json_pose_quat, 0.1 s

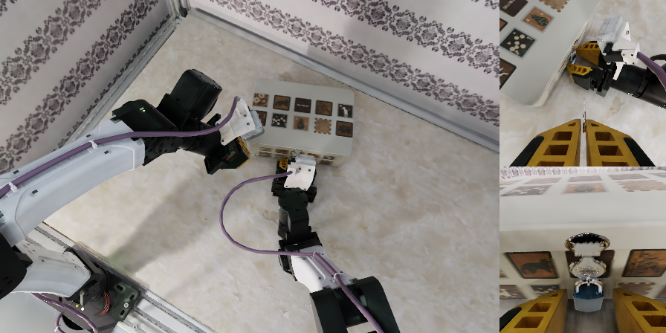R 459 45 21, 89 35 -30, 36 -93 0, 35. L 373 138 146, 35 -57 -74, -67 -70 22, 1. Camera 164 12 752, 30 16 -94, 49 -87 1
{"right": {"position": [0.459, 0.045, 0.021], "rotation": [0.111, -0.791, -0.146, -0.583], "gripper": 0.035}, "left": {"position": [0.373, 0.138, 0.146], "rotation": [0.226, 0.880, -0.311, 0.279], "gripper": 0.001}}

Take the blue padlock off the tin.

{"right": {"position": [0.459, 0.044, 0.020], "rotation": [0.111, -0.792, -0.147, -0.583], "gripper": 0.030}, "left": {"rotation": [0.226, 0.880, -0.311, 0.280], "gripper": 0.000}}
